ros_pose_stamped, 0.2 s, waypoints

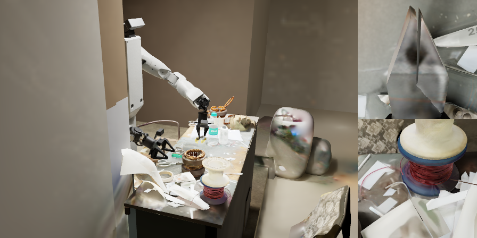R 444 -253 184, 93 -2 -37, -2 -100 -2, 89. L 514 115 138, 8 -39 -92, -93 -37 8, 28. Camera 1002 -1657 928, -32 88 -34, 94 34 0
right_pose: {position: {x: 0.4441, y: -0.2534, z: 0.1842}, orientation: {x: -0.826, y: 0.014, z: -0.563, w: 0.000}}
right_gripper: {position: 0.0894}
left_pose: {position: {x: 0.5139, y: 0.1150, z: 0.1382}, orientation: {x: 0.814, y: -0.543, z: 0.144, w: 0.144}}
left_gripper: {position: 0.0282}

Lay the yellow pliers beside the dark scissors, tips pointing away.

left_pose: {position: {x: 0.5063, y: 0.1367, z: 0.1391}, orientation: {x: 0.879, y: -0.437, z: 0.117, w: 0.150}}
left_gripper: {position: 0.0000}
